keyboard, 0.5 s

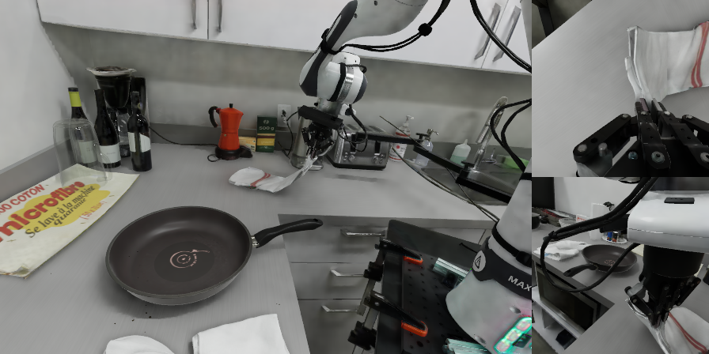R 193 311 909, -15 98 9, -84 -18 51, 9. Camera 463, 4 41 91, 100 -9 0

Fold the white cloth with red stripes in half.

> r4 x9
